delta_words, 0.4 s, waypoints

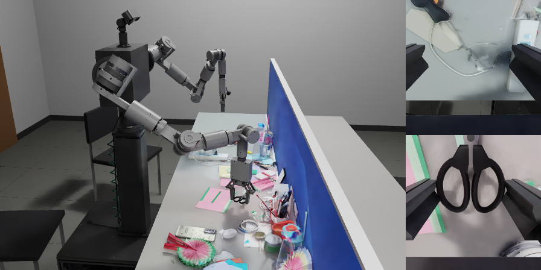R 172 875 1516, -1 100 1, 89 1 -46, 61. L 128 648 2245, 4 100 -1, -9 -1 -100, 74. Camera 917, 0 34 94, 100 0 0

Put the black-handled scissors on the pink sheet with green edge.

R left 60 up 37 away 1 ccw 26 close 41 L right 0 tipaway 0
